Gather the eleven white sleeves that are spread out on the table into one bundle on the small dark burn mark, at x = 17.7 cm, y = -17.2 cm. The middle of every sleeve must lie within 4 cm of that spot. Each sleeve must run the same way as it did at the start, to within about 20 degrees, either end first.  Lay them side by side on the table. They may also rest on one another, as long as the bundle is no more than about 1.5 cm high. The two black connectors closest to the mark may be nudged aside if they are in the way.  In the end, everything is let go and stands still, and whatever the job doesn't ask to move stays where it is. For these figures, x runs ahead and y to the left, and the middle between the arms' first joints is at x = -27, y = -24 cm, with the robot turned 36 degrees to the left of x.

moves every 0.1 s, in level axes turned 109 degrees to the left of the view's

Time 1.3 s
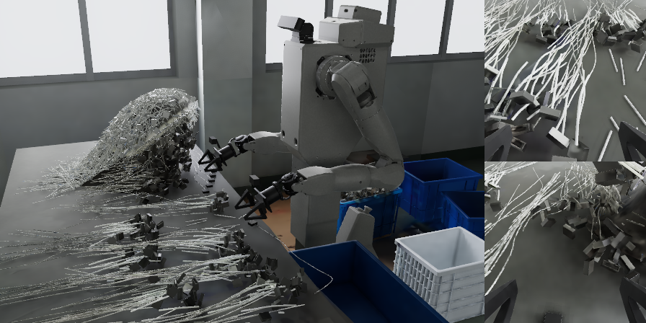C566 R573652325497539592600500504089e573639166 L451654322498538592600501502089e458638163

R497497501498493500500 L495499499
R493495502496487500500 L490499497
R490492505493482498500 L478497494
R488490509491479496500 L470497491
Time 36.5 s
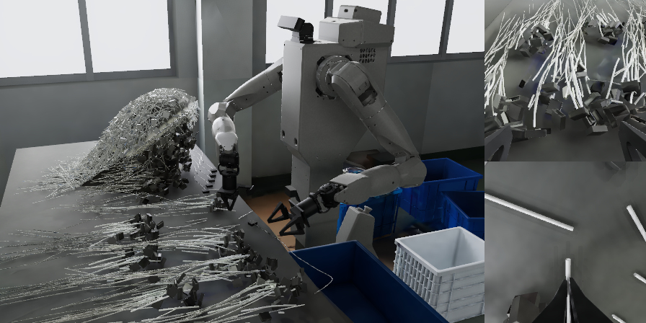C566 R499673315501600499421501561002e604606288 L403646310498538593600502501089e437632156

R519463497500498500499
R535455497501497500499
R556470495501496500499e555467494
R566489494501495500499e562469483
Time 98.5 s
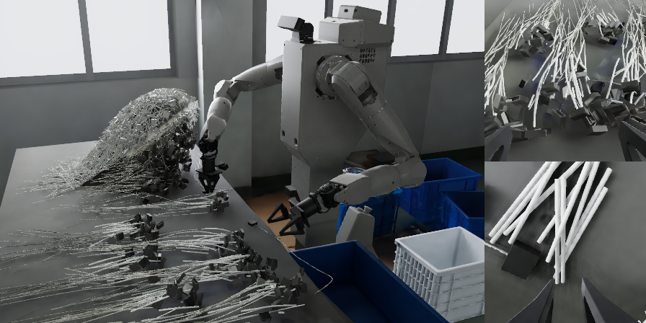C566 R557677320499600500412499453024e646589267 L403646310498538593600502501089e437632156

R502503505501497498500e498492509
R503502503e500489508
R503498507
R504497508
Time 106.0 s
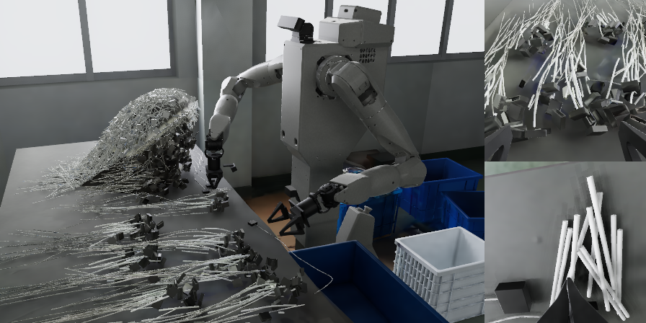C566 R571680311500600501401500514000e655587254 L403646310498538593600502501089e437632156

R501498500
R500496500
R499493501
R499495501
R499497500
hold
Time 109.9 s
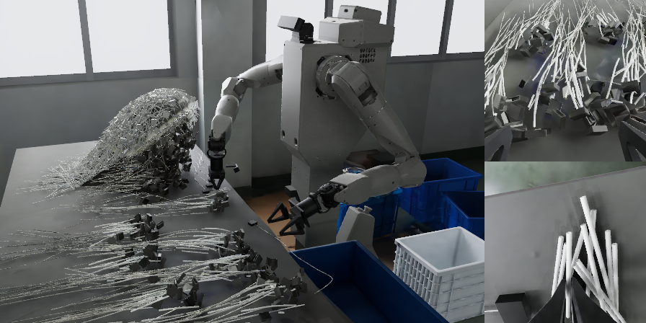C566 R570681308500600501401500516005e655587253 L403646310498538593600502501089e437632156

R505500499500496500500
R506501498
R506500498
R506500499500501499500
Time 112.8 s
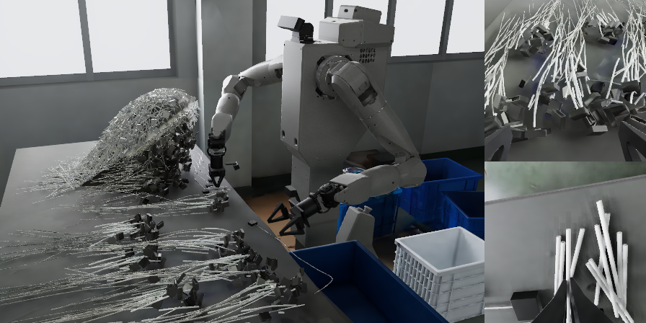C566 R572679307500600500401500516003e657585251 L403646310498538593600502501089e437632156

R507501499500506500498
R510502498500508500498
R511503499500509500498
R507505498500506499498
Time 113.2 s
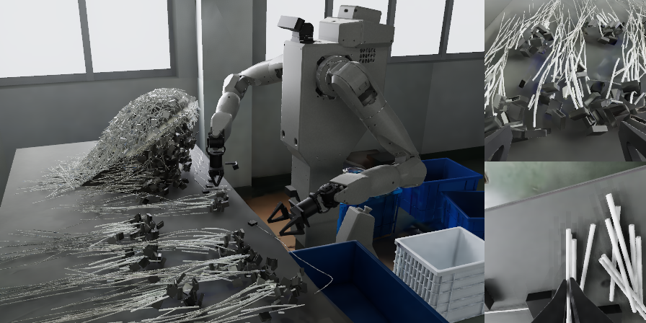C566 R576679306500600500403500525003e659584250 L403646310498538593600502501089e437632156

R504506498
R501504499
R501503500
R500503500500500500514
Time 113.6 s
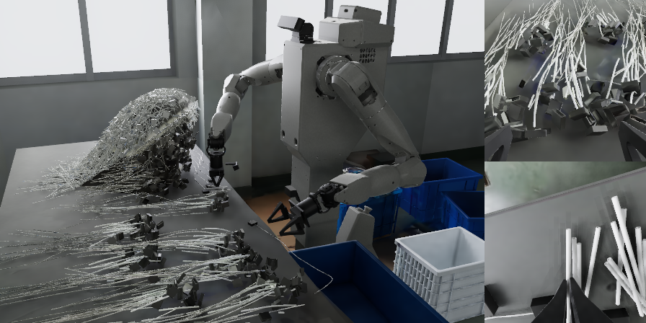C566 R576680306500600500404500526004e659584249 L403646310498538593600502501089e437632156

R500502500500500500509
R500502500500500500507
hold
R500498500
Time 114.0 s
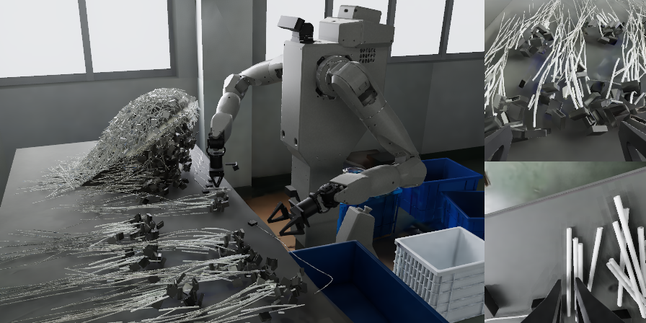C566 R576681306500600499404501527012e659584249 L403646310498538593600502501089e437632156

R500495500
R497495501500501500520
R494496502500503500520
R493498503500502500512
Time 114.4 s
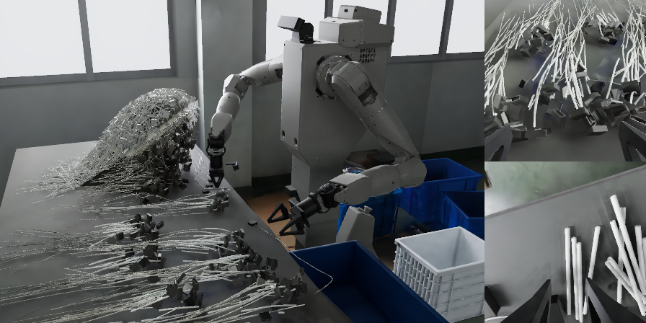C566 R576680306501600499404501529030e659585249 L403646310498538593600502501089e437632156

R492500502
R495500501
hold
hold
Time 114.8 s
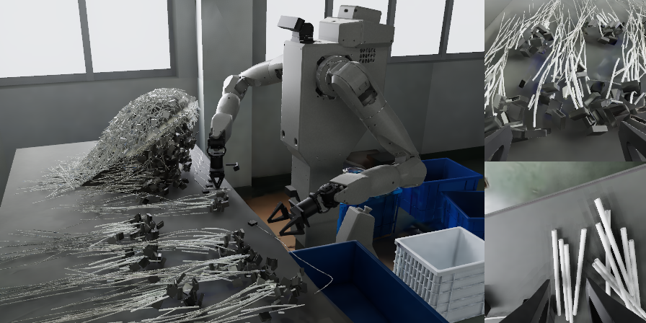C566 R574680306500600499404501528031e658586250 L403646310498538593600502501089e437632156

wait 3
R500503501
R500506501
R500507500
R499506500
R499504500
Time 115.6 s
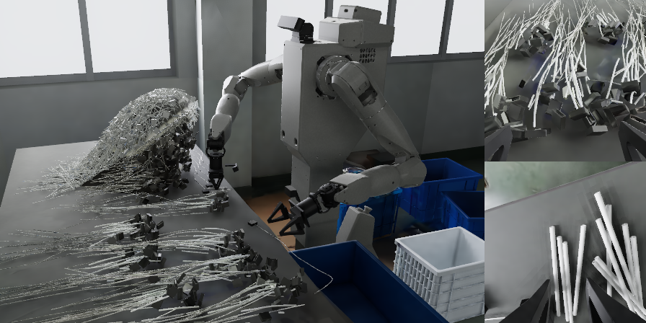C566 R574681307500600500404501529031e657586251 L403646310498538593600502501089e437632156

R500504500
R500503499501500500493
R500502500501500500493
R500501499500500500488
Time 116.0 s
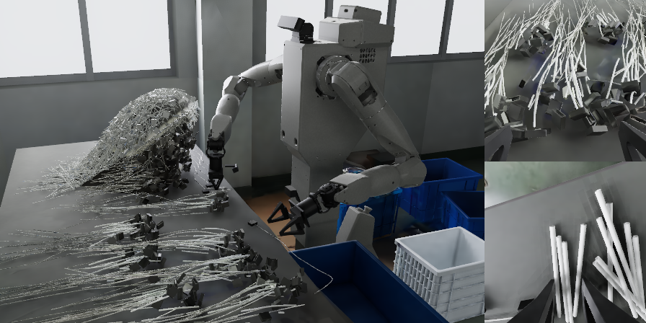C566 R574681307500600500404500529022e657586251 L403646310498538593600502501089e437632156

R500501499500500501492
hold
hold
R498501500500502500500
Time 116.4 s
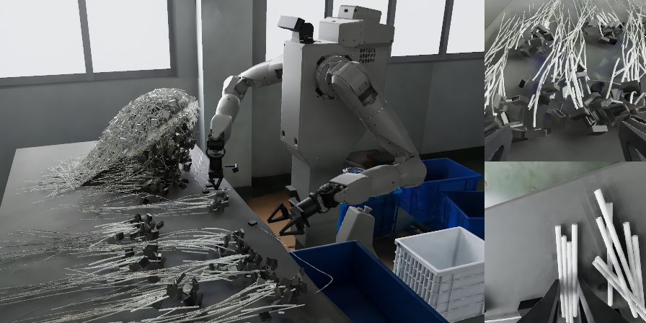C566 R574681307500600501404500530016e657586251 L403646310498538593600502501089e437632156

R498500500500504500500
R498500500500506500500
R497501500500507500500
R496501500499507500500
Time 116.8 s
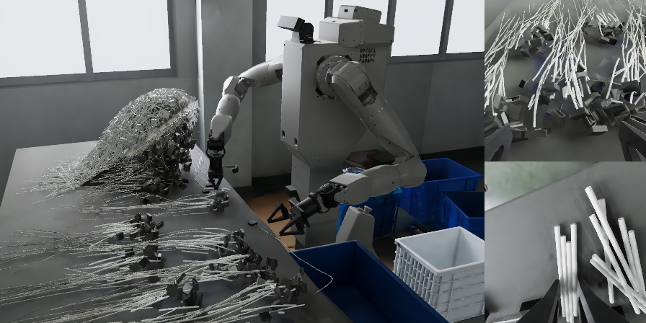C566 R574681308501600501407500537016e657587250 L403646310498538593600502501089e437632156

R496501500499506501500
R496501500500504501500
R497501499
R497500500
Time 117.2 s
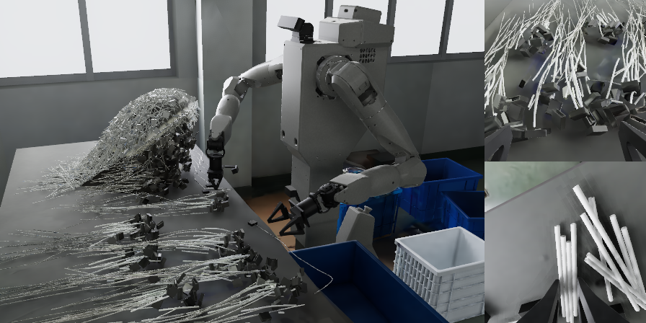C566 R573681308501600501409500541016e657587251 L403646310498538593600502501089e437632156

R497500500
R497500500500501501510
R497500500500501500510
R499500499499500500506
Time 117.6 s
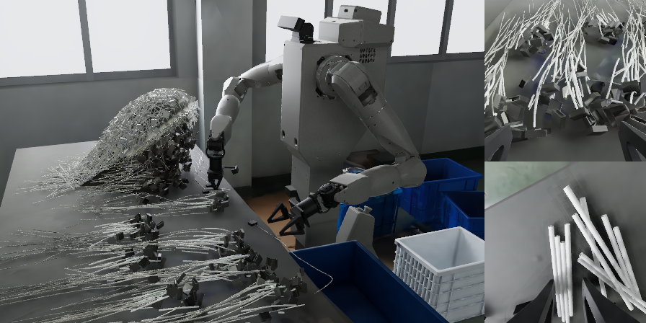C566 R572681308500600501409499542024e656588251 L403646310498538593600502501089e437632156

hold
R503500500
R503500501
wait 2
R502498500
R503497500
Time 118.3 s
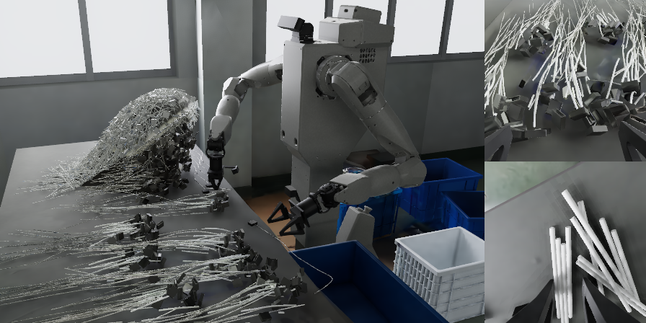C566 R572681308499600501409499542025e656588251 L403646310498538593600502501089e437632156

R502491499
R501485499
R496483502500496500500
R492483505501492500500
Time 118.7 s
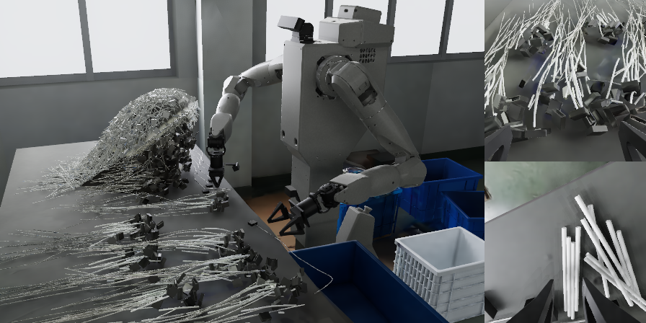C566 R573678307501600499408501539025e657586251 L403646310498538593600502501089e437632156

R487487510501482500490
R481491513501474501490
R479496515501473501494
R481502513501475500500
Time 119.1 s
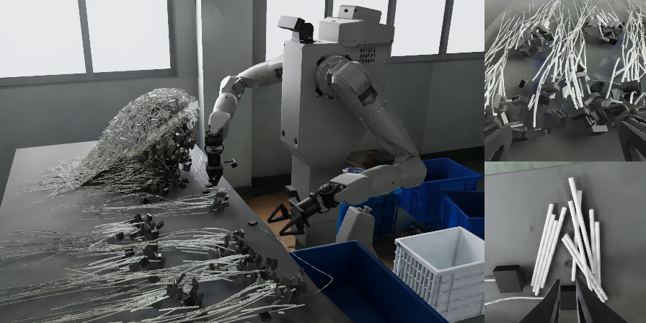C566 R567675312500600500400500507014e654586256 L403646310498538593600502501089e437632156

R487504509501483500500
R491505506500490500500
R496503503500496500500
R499503502e498505498
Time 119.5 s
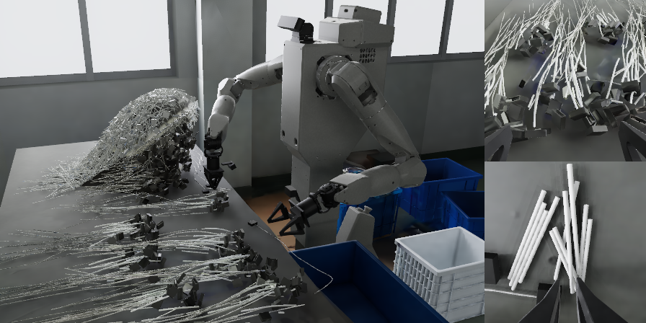C566 R563677313500600500400500494014e651588260 L403646310498538593600502501089e437632156

Re500505497
R500502498
hold
hold
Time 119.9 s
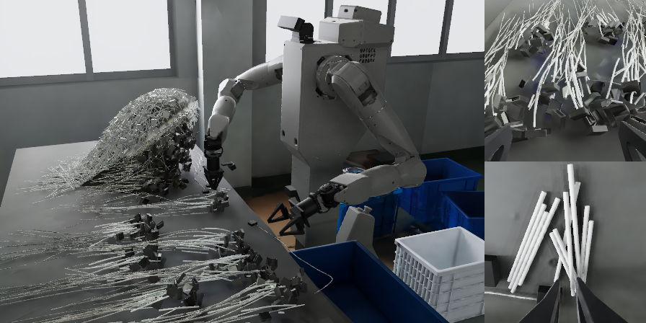C566 R564677313500600500400500494014e651589259 L403646310498538593600502501089e437632156

hold
R498501501501496500500
R496504501500493500500
R496505501500495500500
R497506502
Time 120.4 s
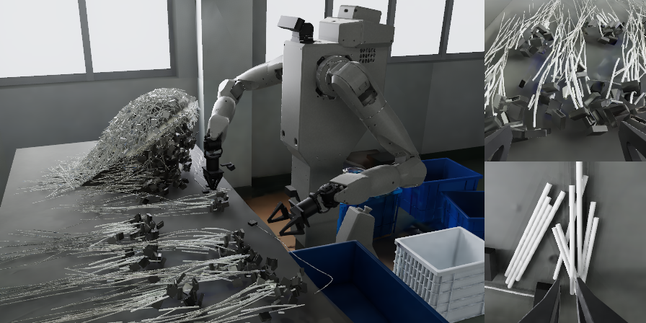C566 R563678314500600501401500488014e651589260 L403646310498538593600502501089e437632156

R498506500
R500505499
R499503499500500501495
R499502499500500501495
